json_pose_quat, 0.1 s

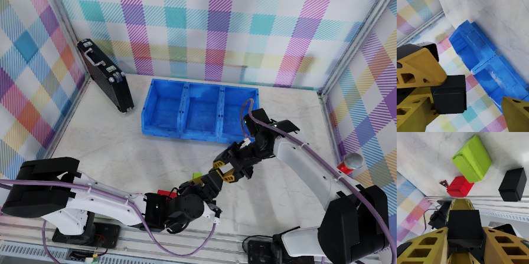R 189 -91 171, -19 68 -71, -56 -67 -49, 31. L 177 -61 155, 85 -45 -28, 5 59 -81, 72. Camera -128 -44 833, 57 4 -82, 10 -99 2
{"right": {"position": [0.189, -0.091, 0.171], "rotation": [0.328, -0.892, 0.244, 0.194], "gripper": 0.031}, "left": {"position": [0.177, -0.061, 0.155], "rotation": [0.440, -0.200, 0.776, -0.406], "gripper": 0.072}}

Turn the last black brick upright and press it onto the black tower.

{"right": {"gripper": 0.024}, "left": {"position": [0.181, -0.079, 0.162], "rotation": [0.425, -0.192, 0.775, -0.427]}}
